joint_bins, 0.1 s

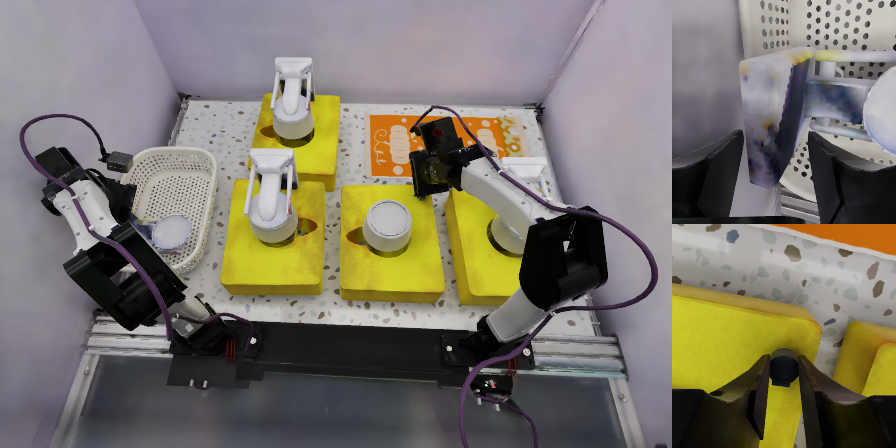R joints 23 94 70 -35 6 8, 360 -165 111, 52 11 -85, 22 -98 1, 25. L joints 46 82 65 -42 6 49, 232 557 135, 42 29 -86, -1 -95 -32, 54. Camera -165 18 893, 47 3 -88, 4 -100 -1

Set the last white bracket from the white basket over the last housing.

128 127 134 122 128 128 0 128 129 127 129 128 128 161
